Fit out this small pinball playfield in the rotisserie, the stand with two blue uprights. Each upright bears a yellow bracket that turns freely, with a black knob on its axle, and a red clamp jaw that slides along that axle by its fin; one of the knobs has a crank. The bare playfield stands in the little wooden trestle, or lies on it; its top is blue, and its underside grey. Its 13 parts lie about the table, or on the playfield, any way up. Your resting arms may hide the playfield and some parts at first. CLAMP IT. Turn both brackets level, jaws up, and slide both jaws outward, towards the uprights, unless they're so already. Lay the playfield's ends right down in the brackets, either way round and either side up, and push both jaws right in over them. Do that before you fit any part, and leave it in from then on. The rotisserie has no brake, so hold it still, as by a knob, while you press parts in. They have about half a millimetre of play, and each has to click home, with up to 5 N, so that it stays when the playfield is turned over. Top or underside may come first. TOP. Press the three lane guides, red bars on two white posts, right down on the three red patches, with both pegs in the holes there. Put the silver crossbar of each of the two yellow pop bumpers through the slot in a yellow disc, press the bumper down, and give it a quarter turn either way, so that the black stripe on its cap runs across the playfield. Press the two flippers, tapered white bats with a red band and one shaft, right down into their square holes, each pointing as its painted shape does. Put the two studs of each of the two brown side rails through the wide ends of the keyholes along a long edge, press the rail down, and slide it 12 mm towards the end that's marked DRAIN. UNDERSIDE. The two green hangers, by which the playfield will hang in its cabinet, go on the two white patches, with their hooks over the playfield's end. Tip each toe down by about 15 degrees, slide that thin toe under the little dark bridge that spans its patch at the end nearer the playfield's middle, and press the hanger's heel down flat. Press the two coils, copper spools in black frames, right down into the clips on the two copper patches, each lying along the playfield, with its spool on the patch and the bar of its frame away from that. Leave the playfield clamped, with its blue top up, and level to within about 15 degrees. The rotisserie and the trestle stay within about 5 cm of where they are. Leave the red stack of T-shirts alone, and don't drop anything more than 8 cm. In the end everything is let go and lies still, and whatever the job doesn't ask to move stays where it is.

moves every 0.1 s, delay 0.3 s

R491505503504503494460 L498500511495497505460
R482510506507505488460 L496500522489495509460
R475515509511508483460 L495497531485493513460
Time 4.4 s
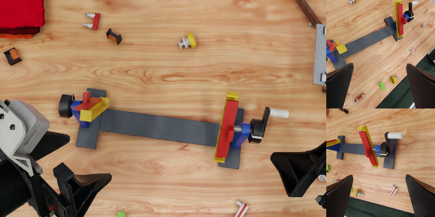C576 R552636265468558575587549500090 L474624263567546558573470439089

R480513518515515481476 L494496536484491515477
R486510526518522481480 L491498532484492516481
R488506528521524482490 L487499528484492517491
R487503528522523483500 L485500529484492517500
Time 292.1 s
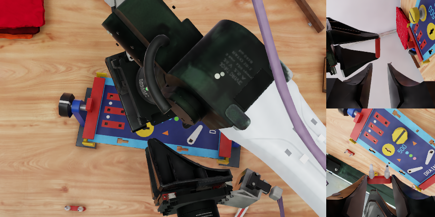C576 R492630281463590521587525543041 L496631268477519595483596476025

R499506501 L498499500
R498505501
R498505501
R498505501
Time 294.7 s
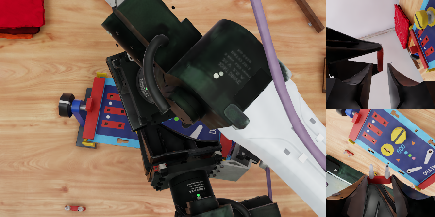C576 R492632281464591521587524543041 L492632278473522594485595473025

L506501501
L505502501
L504502501
L503502500
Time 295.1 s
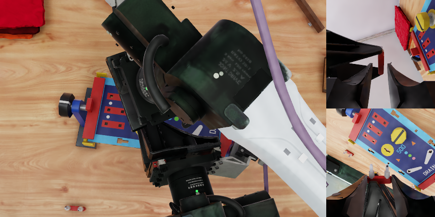C576 R492632281464591521587524543041 L492632279474522594485595473025

L502501500
hold
hold
hold
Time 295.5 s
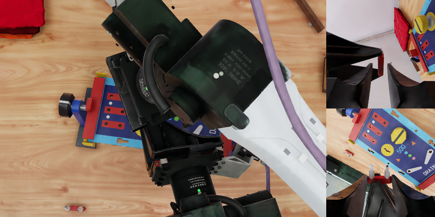C576 R492632281464591521587524543041 L493633279475523594486595473025

hold
L500500500500499500476
L500500500500499500476
L500500500500500500485
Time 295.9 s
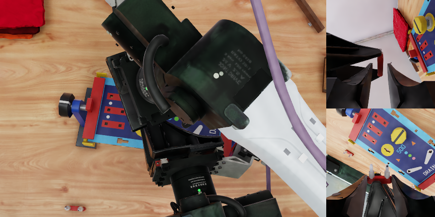C576 R492632281464591521587524543041 L493633279475524594486595472025

L500499500501500499493
L500499500501500499493
L500499500501500500493
hold
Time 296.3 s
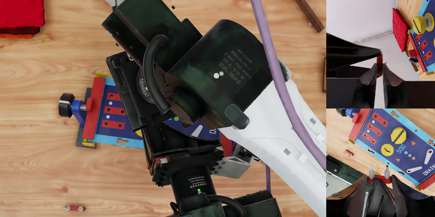C576 R492632281464591521587524543041 L493633279475524594486595472008

hold
hold
hold
R500500500501500500515
R500500500501500500515
R500500500500500500514
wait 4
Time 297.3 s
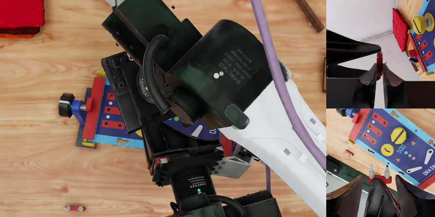C576 R492632281464591521587524543054 L493633279475524594487595472008

R504490498
R507481495
R511471493
R512467493
R519468494502499499500
R525472495502498498500
R524484498501498496500
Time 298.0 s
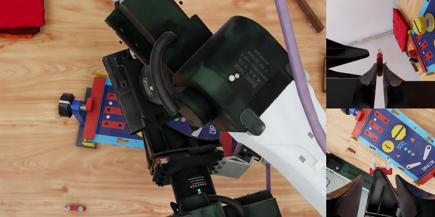C576 R494621279461589524586526544054 L493633279475524594487595473008

R533481504505497497500 L485487500
R541475509510495498500 L469475500
R533481508509496498500 L465471500
R523482504507496500500 L471471502
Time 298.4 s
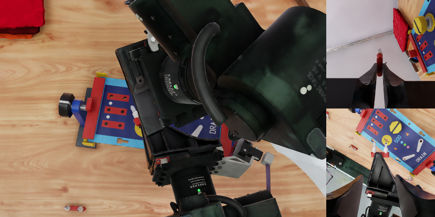C576 R501613279461588526586524546054 L492632278475523594486595473008

R510489499504496500500 L483481503
R502498499502497499500 L491494502498500504493
L494500502498500505493
L494499502498500504493
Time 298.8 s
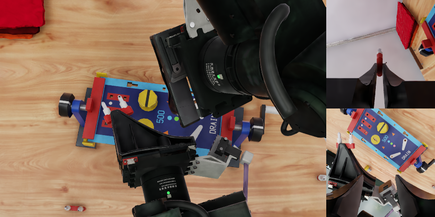C576 R508608281460586531585522548054 L482622278476523594491596475008

L492497502498500504493
L491495502498500503493
L491495502498500502493
L494498502498500502493
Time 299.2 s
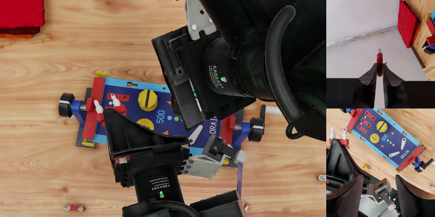C576 R508608281461587531585521549054 L481622278475523594489596474008

L497501502498500502493
L500503502498500502493
L501504502498500503493
L501504502498500503493
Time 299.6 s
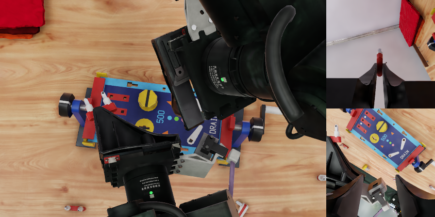C576 R508608281461587531584521550054 L478619278475522594489596474008

L501504502498500503493
L501504502498500502493
L501504501
L502504501
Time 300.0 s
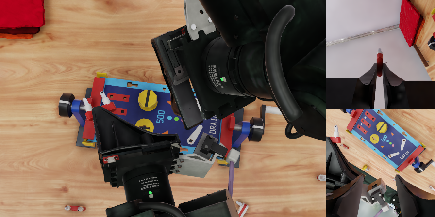C576 R508608281460586531584521550054 L478619278475522594488596474008

L502504501
L502504501
L502504500
L503504500
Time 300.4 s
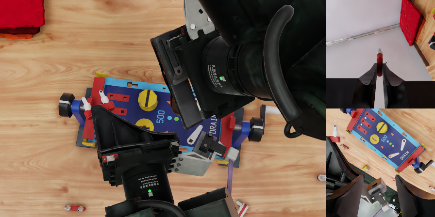C576 R508609281460586531584521550054 L478619278475522594488596474008

L502504500
L502502500
hold
hold
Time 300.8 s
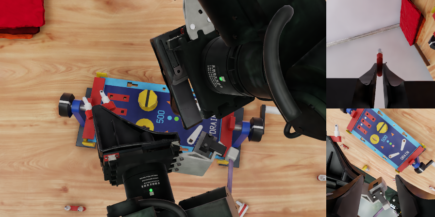C576 R508609281460586531584521550054 L478620278474523594486595473008

hold
hold
R509488497505498501509 L500498508495502498493
R518476495510496502509 L500497516490503496493
